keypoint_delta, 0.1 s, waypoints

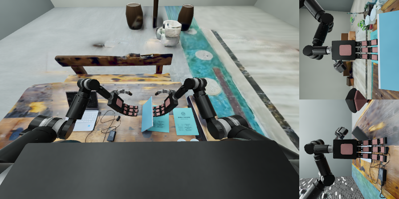R 38 668 443, -52 41 75, -53 53 -66, 117, tips -37 85 166, 68 207 224, 65 235 199, 64 254 167. L -142 670 443, 53 35 78, -54 -57 62, 117, tips -33 -92 164, 55 -215 209, 50 -241 184, 50 -260 152. Base. Camera 963, 0 84 55, 100 0 0

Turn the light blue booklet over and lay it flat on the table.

R476489500498502497502497503t500500500i499500500m499499500r502500500 L497497500498498503503503498t498501500i501500500m500501499r500500500 B500500501
